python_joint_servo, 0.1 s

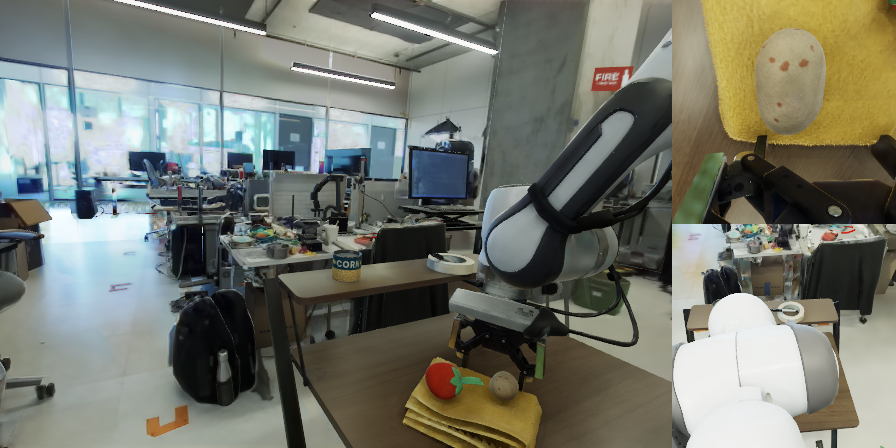R joints 11 52 -5 -100 8 152 61, 629 63 8, -2 1 -100, 88 48 -1, 87. Camera 277 547 371, 89 -42 -17, -42 -91 5
arm.servo_j([0.185, 0.913, -0.092, -1.751, 0.142, 2.648, 1.064])
arm.gripper.move(0.087)

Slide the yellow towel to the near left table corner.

arm.servo_j([0.249, 0.878, -0.100, -1.831, 0.154, 2.711, 1.132])
